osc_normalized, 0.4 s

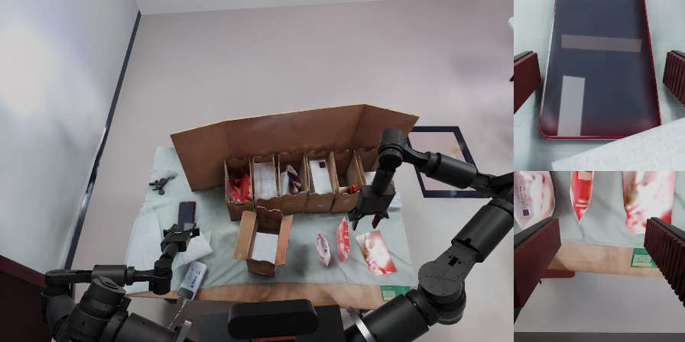R 314 -366 268, -11 -4 -99, 0 -100 4, 63. L 475 334 14, 71 -1 -71, -2 -100 -1, 85. Camera -102 14 1300, 55 -1 -84, -6 -100 -3

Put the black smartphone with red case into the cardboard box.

[0.000, 0.000, 0.000, 0.000, 0.000, 0.000, -0.49, -0.007, 0.002, -0.027, 0.000, 0.000, 0.000, -1.00]
